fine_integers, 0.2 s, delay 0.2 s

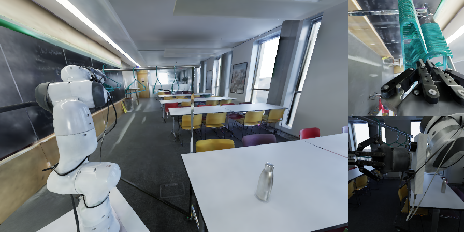R 726 -278 683, 99 -11 9, -9 -6 99, 8. Camera -514 35 732, 65 -70 -28, -74 -67 -3
72578,-27830,68299,12351,10355,12151,825

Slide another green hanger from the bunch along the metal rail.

65535,-31107,67810,12406,10500,12092,31
